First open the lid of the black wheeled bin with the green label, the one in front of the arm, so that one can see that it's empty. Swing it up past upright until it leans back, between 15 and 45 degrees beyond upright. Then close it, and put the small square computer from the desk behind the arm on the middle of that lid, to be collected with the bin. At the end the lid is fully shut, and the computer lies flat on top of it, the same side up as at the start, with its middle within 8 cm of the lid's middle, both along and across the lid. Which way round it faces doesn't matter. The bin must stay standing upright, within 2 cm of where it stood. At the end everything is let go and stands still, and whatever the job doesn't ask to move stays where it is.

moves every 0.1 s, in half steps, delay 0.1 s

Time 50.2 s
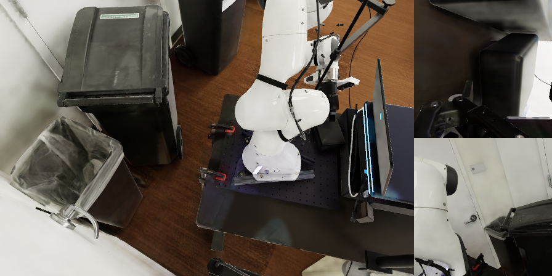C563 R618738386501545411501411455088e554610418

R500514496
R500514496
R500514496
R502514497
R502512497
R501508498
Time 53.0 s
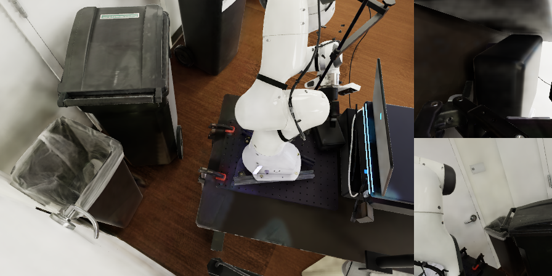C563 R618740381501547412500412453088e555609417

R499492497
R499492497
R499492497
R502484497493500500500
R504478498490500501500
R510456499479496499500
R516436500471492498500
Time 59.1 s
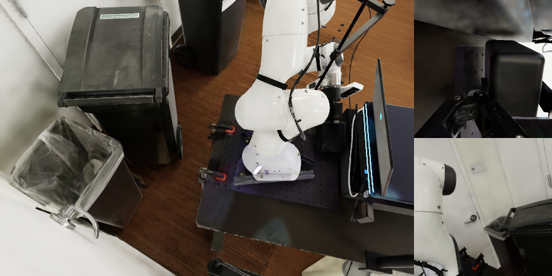C563 R619733375501536407501407464053e555609417

R494488494491500499460
R492476498486500501460
R493456508479498499460
R495440520475496499490
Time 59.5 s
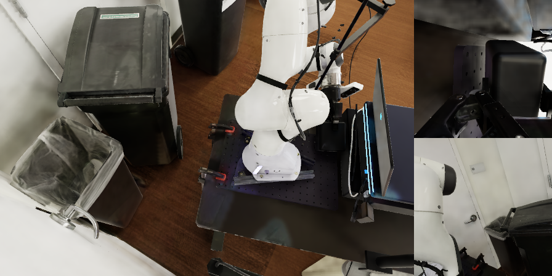C563 R618731375500534406501406466053e554609417

R501436548478488498490
R507440565480482498490
R511448567483480497490
R511460563488480497490
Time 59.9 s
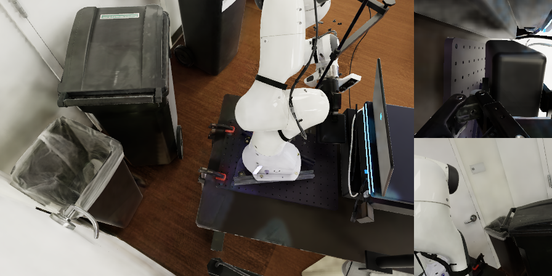C563 R617725384504528404502404472053e551609417

R512470554489482498490
R512476545491484499490
R512480538489488498490
R512480531489488498490
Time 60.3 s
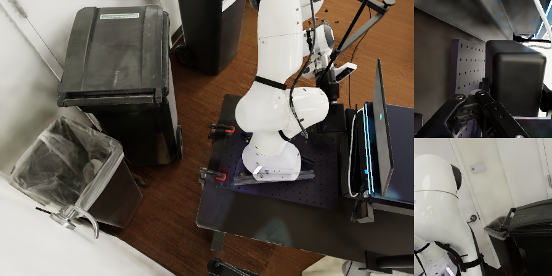C563 R617723392509529405504404471053e548609418

R512482523489490498490e501508505
R512484519489490498490e501508505
R510484518489490498490
R511486516490492497490
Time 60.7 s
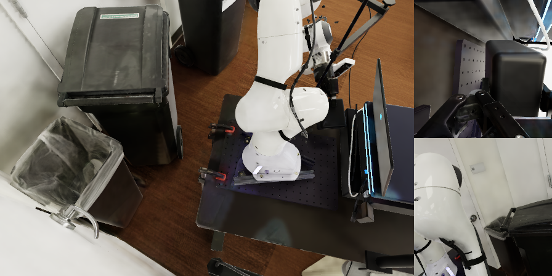C563 R617722396512529405505404471053e548609418

R511486516490492497490
R512486512490492497490
R510486506489494498490
R511486502489494498490
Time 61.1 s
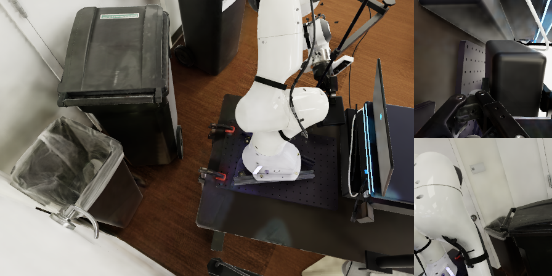C563 R617722399513530405505404471053e548609418

R511486497488494497490
R511488497489494498490
R509488496489496498490
R509492496492496498490
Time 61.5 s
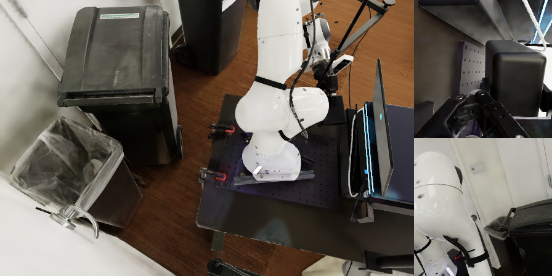C563 R617721399515527405505404473053e548610418

R508496498494498499490
R505500499
hold
hold
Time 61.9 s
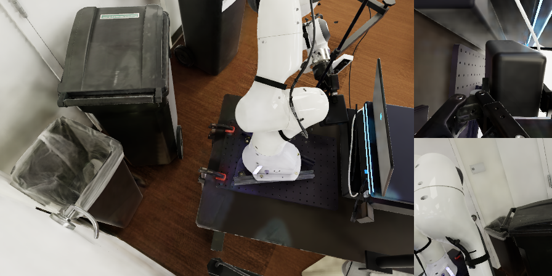C563 R618720398516525404505403476053e548611419

hold
hold
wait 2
R498498529
R499498560503498499490
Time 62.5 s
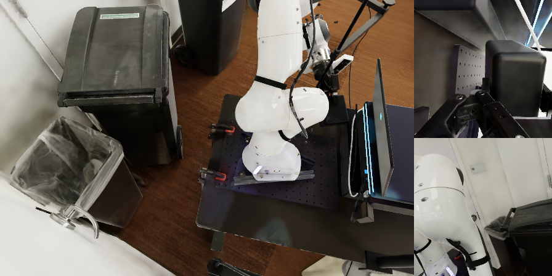C563 R618720400516525404505403476053e548612419

R499498586
R499502579
R497506582502498501490
R493510585
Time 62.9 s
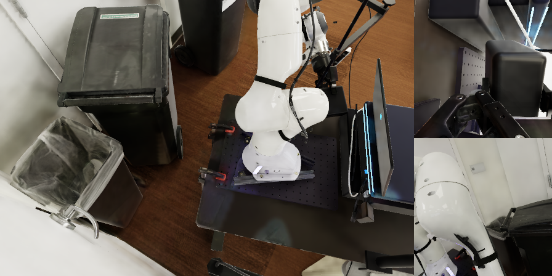C563 R619719410519525405504403475053e548614420

R492512594502500504490
R492512579
R491512584
R489512587504502505490
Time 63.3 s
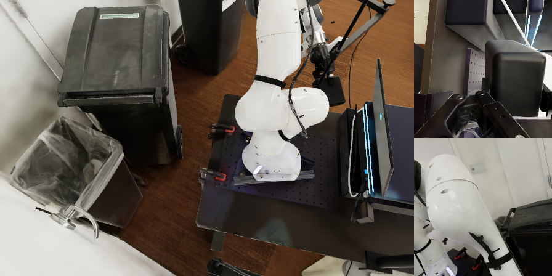C563 R618718422520526406504403474053e548618423

R489512596504502505490e518556525
R490514583504502505490
R476512582503504507490
R463510580503506507490
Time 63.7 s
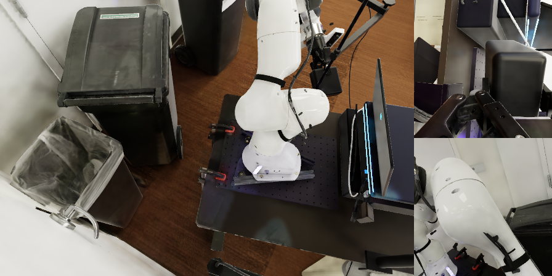C563 R617718434520527406504404473053e549624426

R452508588503508507490
R457510575504506505490
R445510567504506505490
R433508560504510505490
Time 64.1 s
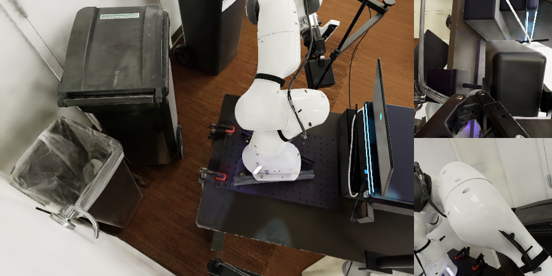C563 R610716444517528405504404472053e550630428

R418506558504512505490
R428506550505512503490
R421506546506512501490
R414504541504514500490
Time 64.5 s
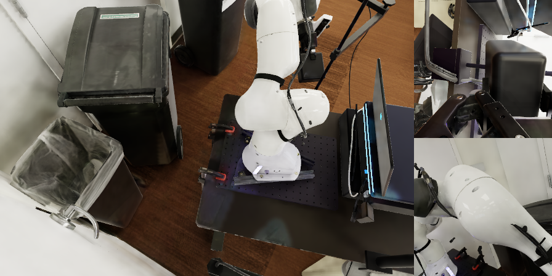C563 R600715451511529405504404471053e549633429

R402502541504516500490
R415506535504512500490
R412504533504512500490
R406504532503514499490
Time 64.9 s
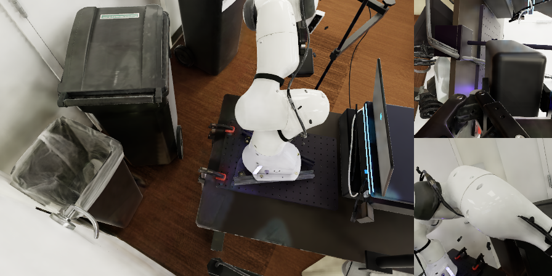C563 R591713454506530405502405470053e549635429

R394500532503516499490
R409504527503512499490e493512503
R406502527504512500490e492508502
R400500526504514500490
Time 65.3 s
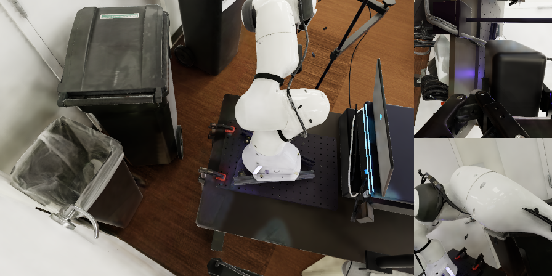C563 R578711458500530405500405470053e548636430

R391496525504518500490
R406498520504516500490
R403496521504516500490
R396494521503518502490
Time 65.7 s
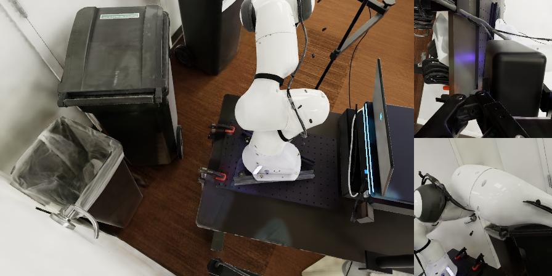C563 R568710460495531405497405469053e547637430

R384492521503520502490
R398492518503516502490
R395492518503516502490
R391488518503518502490
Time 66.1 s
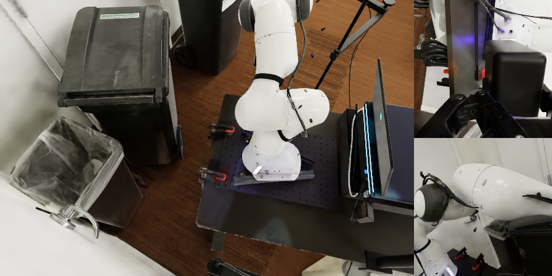C563 R556708463488532406495405468053e545637430

R379484518503522502490
R395484516503518502490
R393480515503520502490
R388476514503520502490
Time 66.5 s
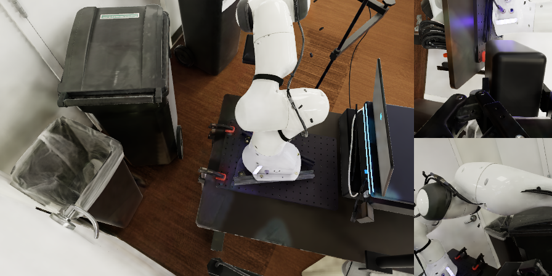C563 R545707465482533407493406468053e543636430

R377474514503524502490
R392476512503520502490e488464488
R389474510502522501490e488458486
R384474509503524502490
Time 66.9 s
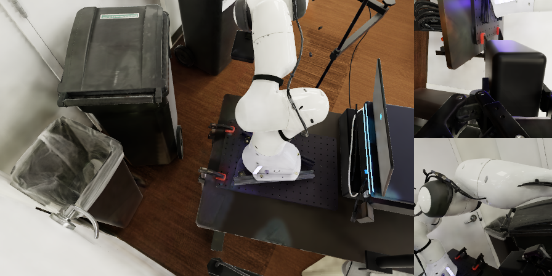C563 R534703467478534409490406468053e542634429

R374476510502530504490
R390480508504526505490
R386480506502526504490
R379478506503528502490
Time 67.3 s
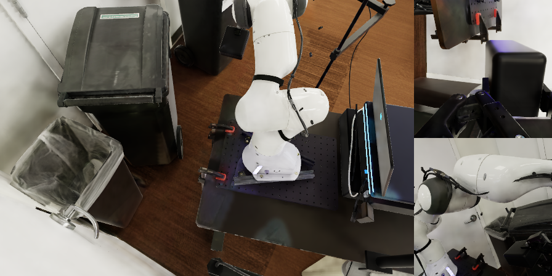C563 R523700469471534411488406468053e540631428

R367476508503530502490
R382478506503528502490
R380476505503528502490
R379474504503530502490
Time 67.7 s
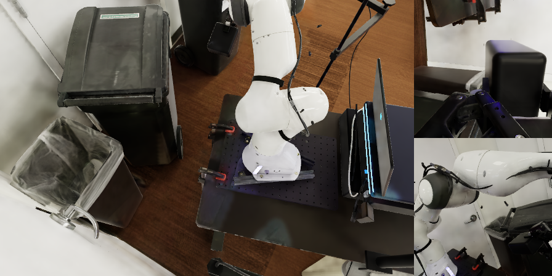C563 R509698471464536414484407467053e537627426

R370472506502534504490
R385474505502530504490
R381472503502532504490
R378470505501532503490
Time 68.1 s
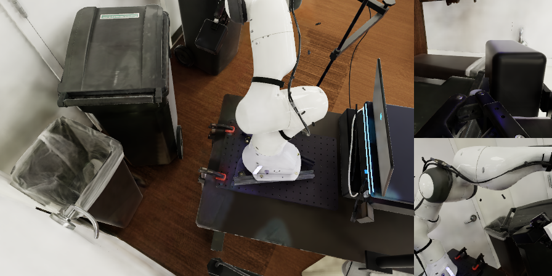C563 R497695472457538418481407467053e534622424

R368468506501536503490
R385472505501532503490e489444468
R383472504501532503490e487442467
R380470505500534504490
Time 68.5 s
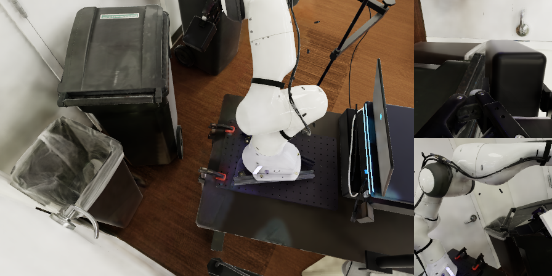C563 R485693472451539422478408467053e531618421

R371468508500536504490
R386472506500532504490
R385472505501532503490
R380472505499534502490
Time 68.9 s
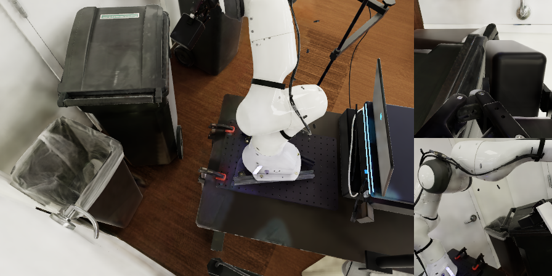C563 R474691473446540426476408468053e529615419

R371472508498536503490
R388472507498532503490
R386474506498532503490
R385476508498534503490
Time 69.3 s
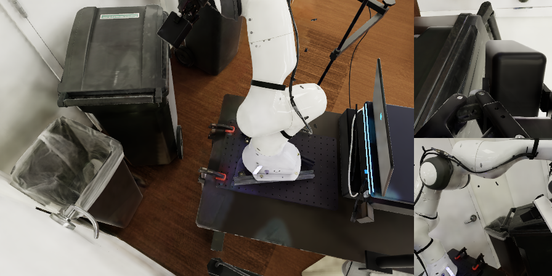C563 R461689473441541430473409469053e526612416

R375474509498536503490
R392476509498532503490
R389476505498532503490
R386478506498532503490
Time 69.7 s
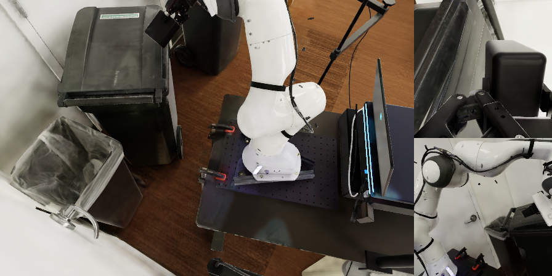C563 R447688473436542435471409470053e522610413

R378480508498534503490
R394480508498532503490
R394482506496530502490
R391484506495530504490
